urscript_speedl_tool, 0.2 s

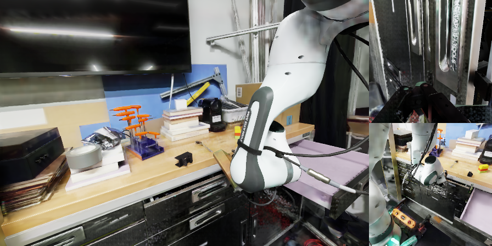R 162 401 581, -22 83 51, -36 -56 75, 54. Camera 657, -2 23 97, 100 7 0

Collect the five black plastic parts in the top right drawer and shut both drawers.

speedl(in_tool([0.001, -0.225, -0.110, 0.74, 0.04, 0.03]), a=5)
rq_move(92)
